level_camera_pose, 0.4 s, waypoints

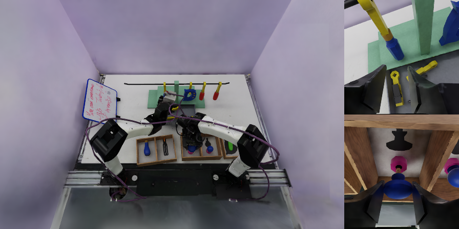R 100 881 315, 0 100 3, 100 0 5, 46. L -47 802 574, 15 23 96, 95 24 -21, 37. Camera 950, -1 86 52, 100 1 0
R525720329500600503600500505046 L488701394515523596595524479037

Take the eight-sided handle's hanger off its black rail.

R525720329500600503600500504000 L487691398501502600600502499037
